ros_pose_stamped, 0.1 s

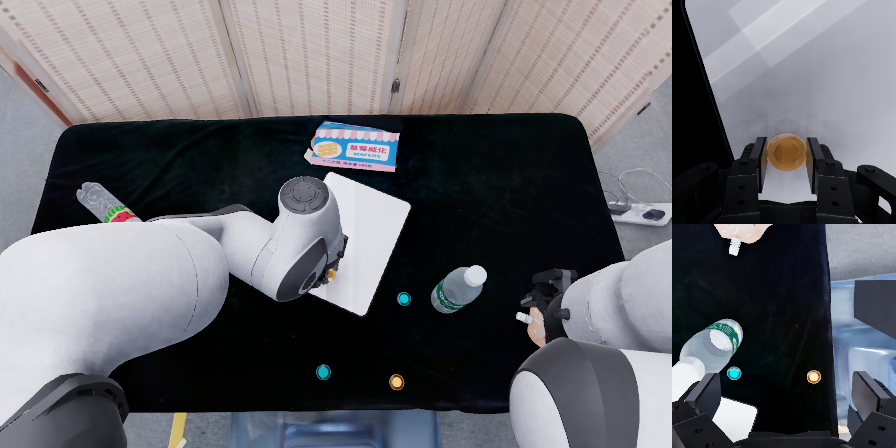R 335 -258 323, 2 0 -100, -100 2 -2, 85. L 483 34 49, -5 -8 -100, 85 -53 0, 27. Camera 250 -10 863, 39 4 -92, 8 -100 -1
right_pose: {position: {x: 0.3346, y: -0.2579, z: 0.3234}, orientation: {x: -0.701, y: 0.713, z: -0.004, w: 0.007}}
right_gripper: {position: 0.0849}
left_pose: {position: {x: 0.4833, y: 0.0345, z: 0.0490}, orientation: {x: 0.873, y: 0.486, z: -0.039, w: 0.022}}
left_gripper: {position: 0.0266}

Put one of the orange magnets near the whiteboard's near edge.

left_pose: {position: {x: 0.4993, y: 0.0338, z: 0.0408}, orientation: {x: 0.864, y: 0.503, z: -0.024, w: 0.014}}
left_gripper: {position: 0.0001}
